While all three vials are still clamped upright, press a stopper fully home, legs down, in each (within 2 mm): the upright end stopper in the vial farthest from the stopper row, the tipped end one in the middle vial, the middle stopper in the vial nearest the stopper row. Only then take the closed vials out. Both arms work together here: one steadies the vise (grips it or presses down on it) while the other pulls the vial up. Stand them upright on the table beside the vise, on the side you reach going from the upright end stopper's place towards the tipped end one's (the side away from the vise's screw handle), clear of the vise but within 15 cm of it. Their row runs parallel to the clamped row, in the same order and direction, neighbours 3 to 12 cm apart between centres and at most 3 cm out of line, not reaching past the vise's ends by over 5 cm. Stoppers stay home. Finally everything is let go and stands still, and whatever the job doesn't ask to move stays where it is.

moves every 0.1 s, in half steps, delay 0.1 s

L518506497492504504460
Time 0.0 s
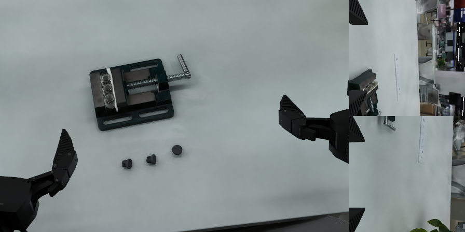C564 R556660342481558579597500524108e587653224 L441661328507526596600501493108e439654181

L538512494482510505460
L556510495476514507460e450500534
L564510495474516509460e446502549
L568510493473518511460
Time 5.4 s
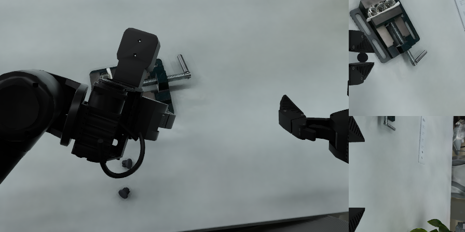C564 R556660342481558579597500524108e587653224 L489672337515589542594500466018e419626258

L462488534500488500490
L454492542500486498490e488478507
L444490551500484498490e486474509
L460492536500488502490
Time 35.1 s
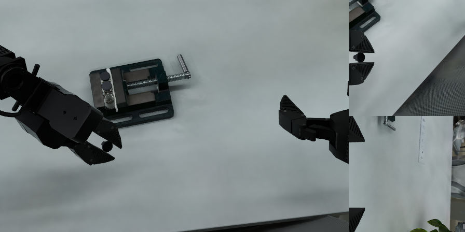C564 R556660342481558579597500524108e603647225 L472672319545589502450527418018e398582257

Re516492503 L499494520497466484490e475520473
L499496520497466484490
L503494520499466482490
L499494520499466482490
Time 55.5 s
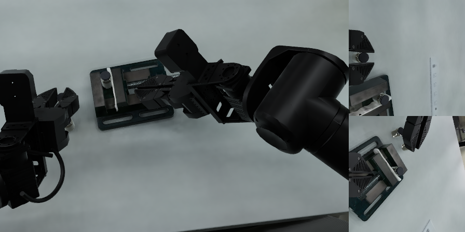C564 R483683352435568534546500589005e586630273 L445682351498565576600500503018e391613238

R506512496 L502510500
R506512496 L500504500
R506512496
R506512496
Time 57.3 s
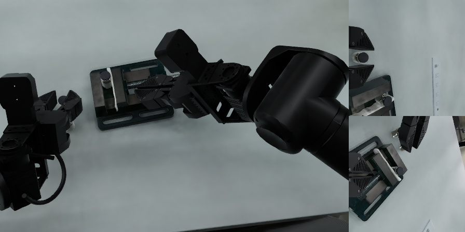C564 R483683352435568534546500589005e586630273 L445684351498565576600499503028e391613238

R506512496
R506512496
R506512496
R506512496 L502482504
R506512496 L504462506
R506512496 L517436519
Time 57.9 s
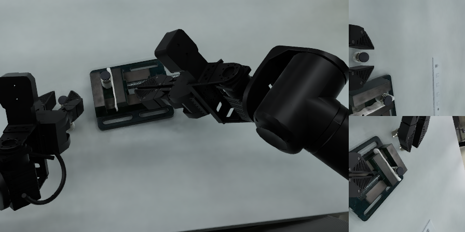C564 R483683352435568534546500589005e586630273 L445683351498565576600499503031e391613239

R506512496 L529424525
R506512496 L551440530
R506512496 L565464531
R506512496 L565484525
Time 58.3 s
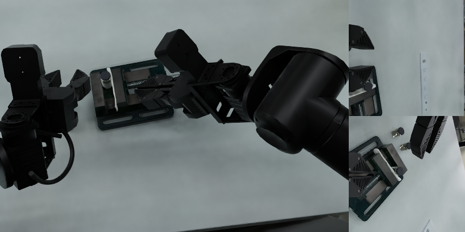C564 R483683352435568534546500589005e586630273 L452671355498565576600500503031e393611243

R506512496 L559500525502502500500
R506512496 L559514527e545532532
R506512496 L541528516e535532520
R506512496 L520534505
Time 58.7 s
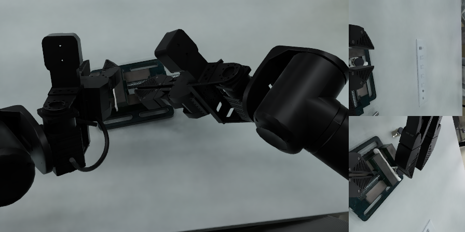C564 R483683352435568534546500589005e586630273 L464672360499564577600500502031e400615250

R506512496 L502528502
R506512496 L504522500
R506512496 L502514500
R506512496 L502510500
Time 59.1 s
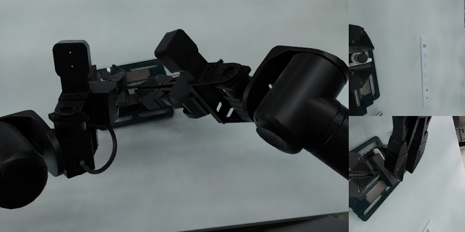C564 R483683352435568534546500589005e586630273 L465677361499564577600500502031e403618251

R506512496 L502504500500502500478
R506512496 L502502500500502500478
R506512496 L500500500500500500484
R506512496 L500502500498500502492
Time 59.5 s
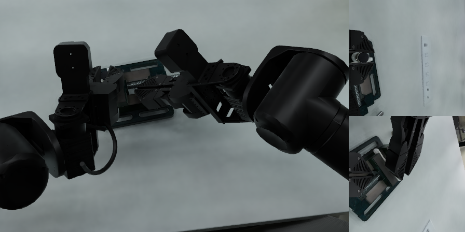C564 R483683352435568534546500589005e586630273 L466678361499564577600499502018e403618251

R506512496 L500502500498500502492
R506512496 L500500500500500500492
R506512496 L500498502
R506512496 L502494504
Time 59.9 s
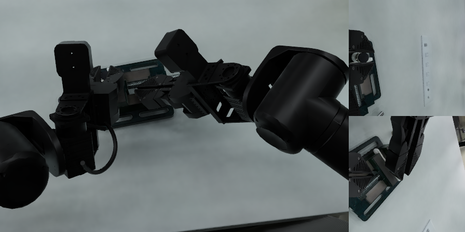C564 R483683352435568534546500589005e586630273 L466678361499564577600500502018e403618251

R506512496 L502488506
R506512496 L502482506
R506512496 L502474508
R506512496 L502468508
R506512496 L504462510
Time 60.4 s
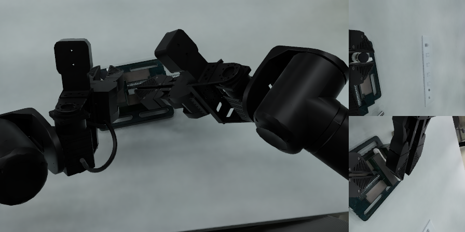C564 R483683352435568534546500589005e586630273 L465676361499565576600500502018e403617252

R506512496 L504462510
R506512496 L488462507
R506512496 L472458507
R506512496 L448474504
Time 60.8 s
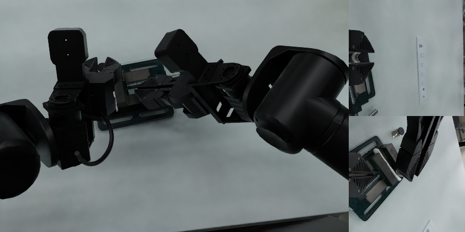C564 R483683352435568534546500589005e586630273 L464670362499565576600500502018e401615251

R506512496 L434490501
R506512496 L440498499e475496471
R506512496 L448514500e483506473
R506512496 L452534498
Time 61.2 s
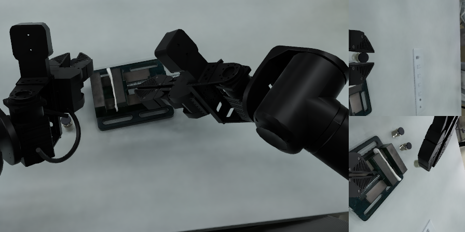C564 R483683352435568534546500589005e586630273 L452669362499564577600500501018e396612246

R506512496 L448540498
R506512496 L466526498
R506512496 L484526499
R506512496 L492530500
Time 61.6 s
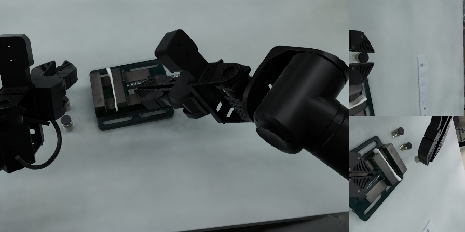C564 R483683352435568534546500589005e586630273 L444675362499564577600500502018e394613243

R506512496 L494532498
R506512496 L498526498
R506512496 L498518500
R506512496 L500514500
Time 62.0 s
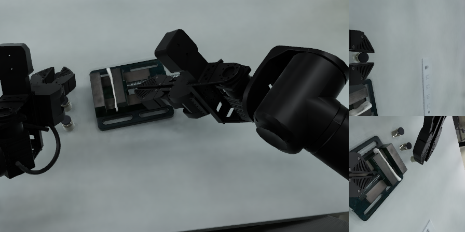C564 R483683352435568534546500589005e586630273 L443680361499564577600500502018e394615242

R506512496 L500512500
R506512496 L502514500
R506512496 L502516500
R506512496 L504514500
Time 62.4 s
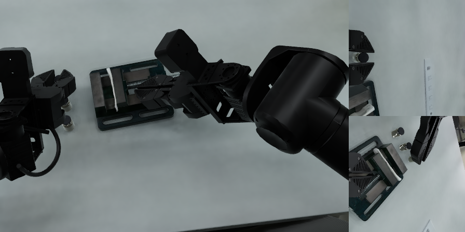C564 R483683352435568534546500589005e586630273 L442683361499564577600500502018e395616242

R506512496 L504508500
R506512496
R506512496
R506512496
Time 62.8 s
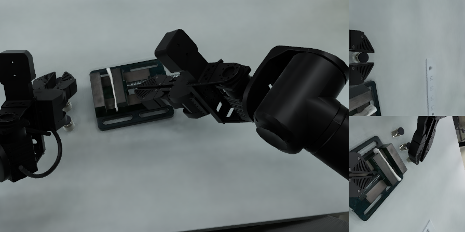C564 R483683352435568534546500589005e586630273 L442684361499564577600500502018e395616243

R506512496
R506512496
R506512496
R506512496
R506512496
R506512496
R506512496
R506512496
R506512496
R506512496 L500498500500500500519
R506512496 L500498500500500500519
R506512496 L498500500500500500515
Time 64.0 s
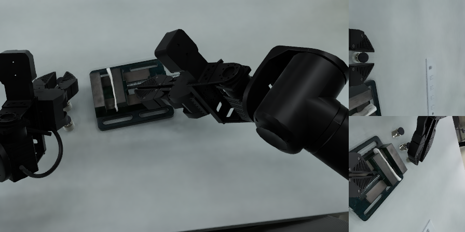C564 R483683352435568534546500589005e586630273 L443684361499564577600500502025e395617243

R506512496 L498500500500500500506
R506512496
R506512496
R506512496
R506512496
R510490494498500498526 L500476500
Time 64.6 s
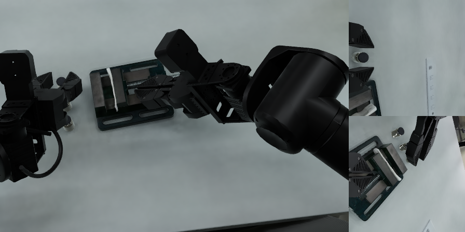C564 R483683352435568534546500589005e586630273 L443684361499564577600500502036e395616243

R514470493498500498526 L502452500
R529446487500500500520 L507426482
R539422486504500502508 L512418459
R532440492 L514446461
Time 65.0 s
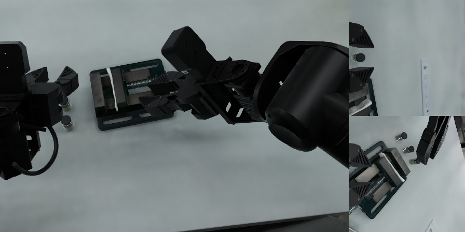C564 R488678349437570532546501589029e590629272 L443675358498565576600500503036e392613241

R516468497 L513474477
R506482494 L507492482
R508482498 L503494486
R506482498 L503494486
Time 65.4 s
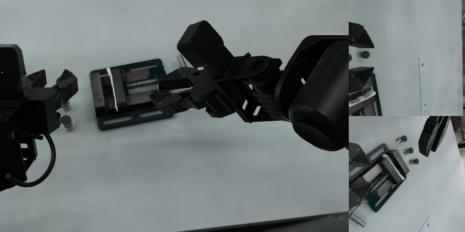C564 R492673347437570533546500589030e595627271 L444669353499564577600500502036e389610237

R506482498 L503494486
R506482498 L505494486
R504484502 L502496492
R498488502
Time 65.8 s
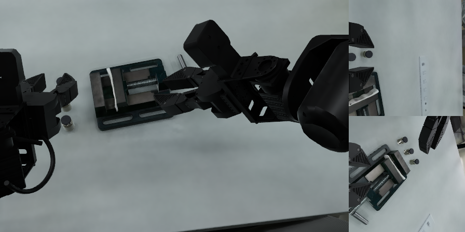C564 R494671346437570533546500589030e597627271 L445668351499564577600500502036e388609236

R496490502
R496488502
R496488502
R496488504
R498492504
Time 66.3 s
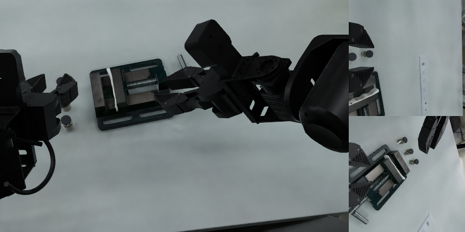C564 R494671346437570533546500589030e597627271 L445668350499564577600500502036e388609236

R498494502
R498496502
hold
hold
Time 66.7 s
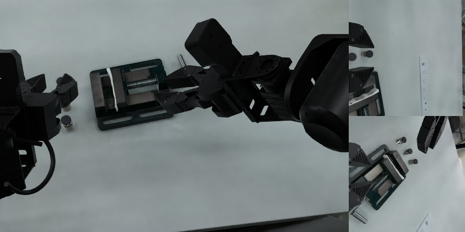C564 R494670346436569533546500589030e597627271 L445668350499564577600500502036e388609236

hold
hold
hold
hold
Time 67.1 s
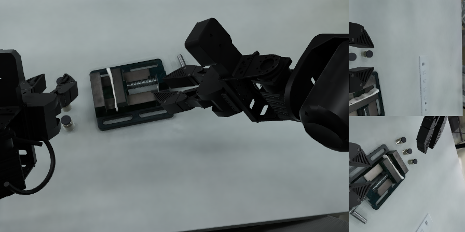C564 R494670346436569533546500589030e597627271 L445668350499564577600500502036e388609236

hold
hold
hold
hold
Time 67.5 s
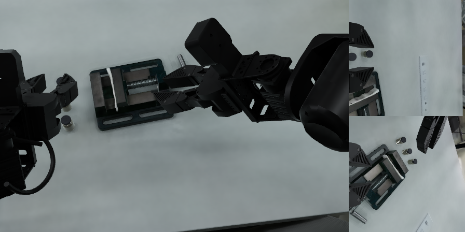C564 R494670346436569533546500589030e597627271 L445668350499564577600500502036e388609236

hold
hold
hold
hold
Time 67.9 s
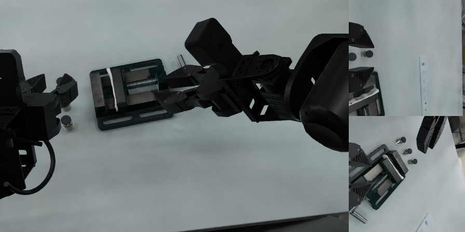C564 R494670346436569533546500589030e597627271 L445668350499564577600500502036e388609236

done
